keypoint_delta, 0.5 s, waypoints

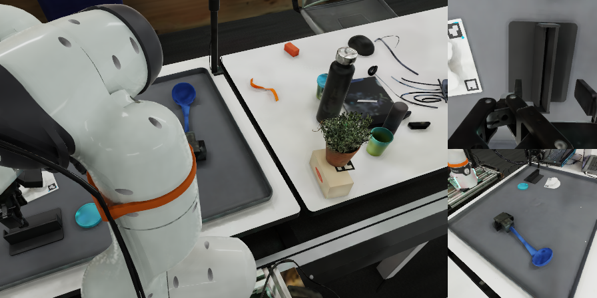R -496 777 435, 0 100 0, 38 0 -93, 61. Camera 869, 0 77 64, 100 0 0

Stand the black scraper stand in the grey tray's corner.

R496569498500500505500500495
